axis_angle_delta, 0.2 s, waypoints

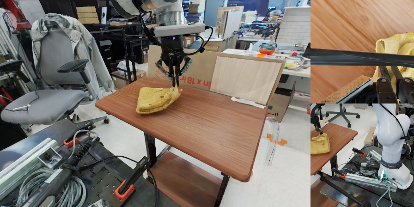R 606 -36 96, -19 -23 -95, -73 68 -2, 9. Camera 196 -318 332, 61 58 -54, 65 -75 -7

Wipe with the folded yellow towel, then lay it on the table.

position: 0.2 -2.1 -2.8; rotation: 0.54 -0.84 0.07 8.1; gripper: 0.0
